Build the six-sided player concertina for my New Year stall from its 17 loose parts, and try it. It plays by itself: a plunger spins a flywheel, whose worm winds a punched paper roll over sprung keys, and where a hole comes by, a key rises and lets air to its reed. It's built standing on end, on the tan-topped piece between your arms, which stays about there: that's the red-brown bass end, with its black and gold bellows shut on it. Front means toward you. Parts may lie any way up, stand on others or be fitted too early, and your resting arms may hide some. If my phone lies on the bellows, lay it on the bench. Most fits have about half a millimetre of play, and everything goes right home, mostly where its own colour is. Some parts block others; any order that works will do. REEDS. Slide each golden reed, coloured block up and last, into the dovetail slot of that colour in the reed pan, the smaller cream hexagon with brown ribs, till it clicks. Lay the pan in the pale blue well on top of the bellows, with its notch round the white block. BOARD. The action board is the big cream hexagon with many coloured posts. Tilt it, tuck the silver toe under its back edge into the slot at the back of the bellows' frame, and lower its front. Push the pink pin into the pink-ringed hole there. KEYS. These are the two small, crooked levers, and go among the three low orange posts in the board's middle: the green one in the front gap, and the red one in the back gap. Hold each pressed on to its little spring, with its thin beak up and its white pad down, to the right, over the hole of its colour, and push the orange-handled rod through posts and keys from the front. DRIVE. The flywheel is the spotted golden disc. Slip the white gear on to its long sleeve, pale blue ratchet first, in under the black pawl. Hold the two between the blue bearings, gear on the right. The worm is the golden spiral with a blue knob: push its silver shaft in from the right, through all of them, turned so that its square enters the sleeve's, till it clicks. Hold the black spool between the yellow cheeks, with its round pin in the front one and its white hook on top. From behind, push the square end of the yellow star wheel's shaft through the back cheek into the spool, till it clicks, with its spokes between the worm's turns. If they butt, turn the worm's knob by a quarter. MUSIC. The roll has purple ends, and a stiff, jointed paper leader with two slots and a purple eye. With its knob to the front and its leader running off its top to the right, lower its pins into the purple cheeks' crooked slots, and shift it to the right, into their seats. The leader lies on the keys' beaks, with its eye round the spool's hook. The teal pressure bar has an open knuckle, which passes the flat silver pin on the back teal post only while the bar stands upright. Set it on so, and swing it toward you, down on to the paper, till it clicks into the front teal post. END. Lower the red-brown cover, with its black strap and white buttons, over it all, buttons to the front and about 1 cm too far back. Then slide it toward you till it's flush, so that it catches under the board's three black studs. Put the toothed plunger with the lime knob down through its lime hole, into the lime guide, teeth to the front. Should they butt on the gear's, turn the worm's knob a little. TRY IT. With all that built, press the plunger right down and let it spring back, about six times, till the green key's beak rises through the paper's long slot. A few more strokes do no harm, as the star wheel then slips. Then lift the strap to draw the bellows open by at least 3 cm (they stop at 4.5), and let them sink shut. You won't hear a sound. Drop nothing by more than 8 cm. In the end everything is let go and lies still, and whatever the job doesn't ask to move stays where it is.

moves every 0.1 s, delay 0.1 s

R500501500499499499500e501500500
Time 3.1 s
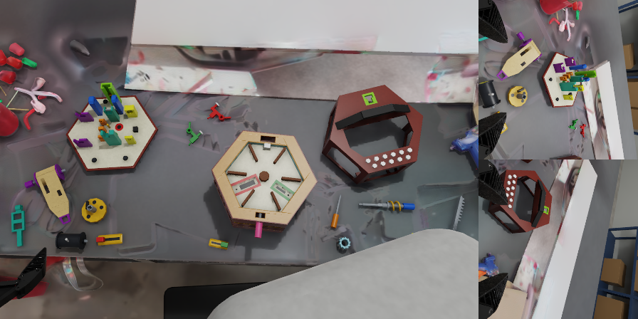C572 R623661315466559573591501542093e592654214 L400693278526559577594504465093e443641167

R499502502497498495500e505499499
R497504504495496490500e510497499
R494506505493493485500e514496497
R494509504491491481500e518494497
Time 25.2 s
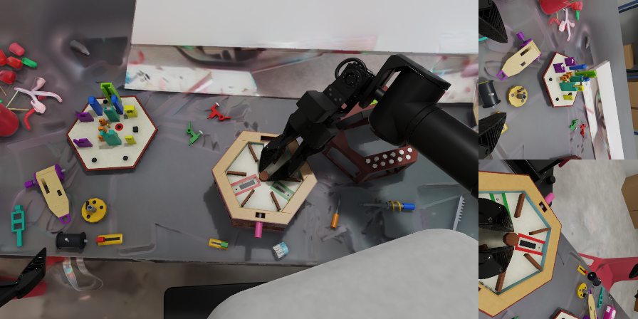C572 R513699309440564453438500578020e594627273 L400693278526559577594504465093e443641167

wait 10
R499497499
R500493499
R500490500
R500487500
R500484500
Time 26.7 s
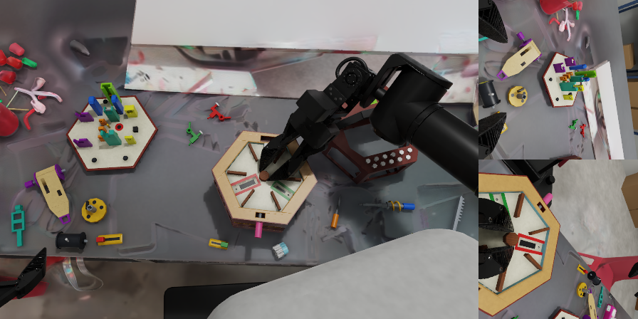C572 R513697308440565453439501579020e596626273 L400693278526559577594504465093e443641167

R500482500
R500485500
R501489501501507501490
R501492501501514501490
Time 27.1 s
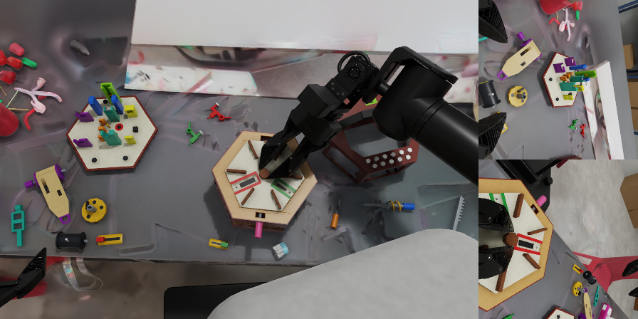C572 R513693308439565454440501580020e600625272 L400693278526559577594504465093e443641167

R500494500501517501490
R498494500501517501490
R497494500501518502490
R497494501501518502490
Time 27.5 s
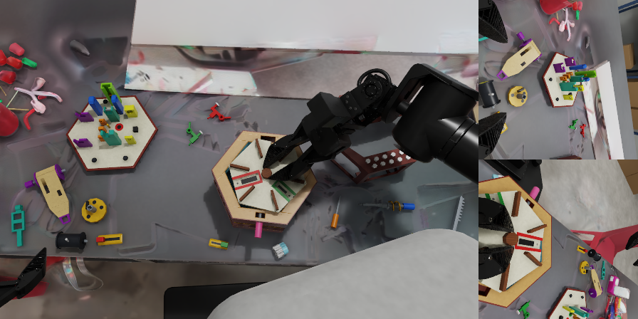C572 R514693308431566470461501592020e612624265 L400693278526559577594504465093e443641167

R497494500501517502490
R497494500501517502490
R497495500501510502490
R497495500
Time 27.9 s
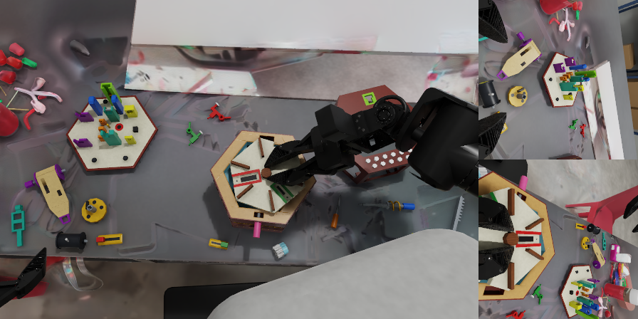C572 R514692308425565488484500599021e620624257 L400693278526559577594504465093e443641167

R497495501
R497495501
R496495501
R496495501
R497495501
R497495501
R496495501
R496495501
R496495501
R496495501
R496495501
R495497501
R494498501
R493499502
R494499501
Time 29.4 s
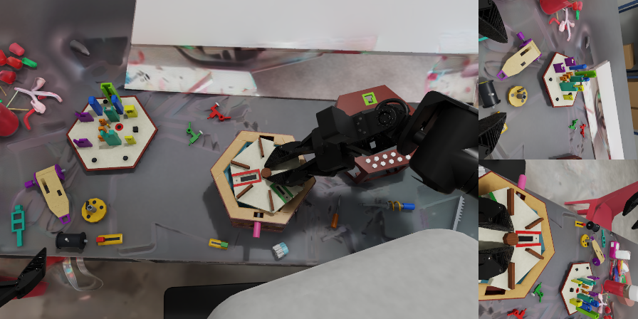C572 R514692308424565489486500599021e621624257 L400693278526559577594504465093e443641167

R496499501
R496499501
R496499501
R496499501
R496499501
R496499501
R496499501
R496499501
R496499501
R496499501
R496499501
R496499501
R498498501
R500497501
R502495501500500502490
R503493501500500503490
R501491501500500507490
